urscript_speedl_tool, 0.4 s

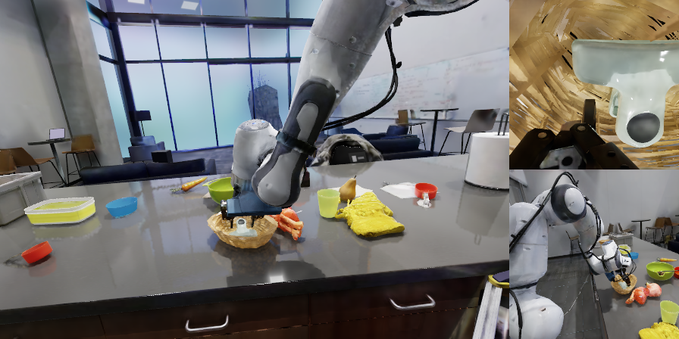R -66 346 623, -18 92 35, -98 -12 -18, 58. Camera 387, -2 26 97, 100 7 0

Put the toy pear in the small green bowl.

speedl(in_tool([-0.036, 0.000, -0.132, 0.00, 0.00, 0.00]), a=5)
rq_move(79)
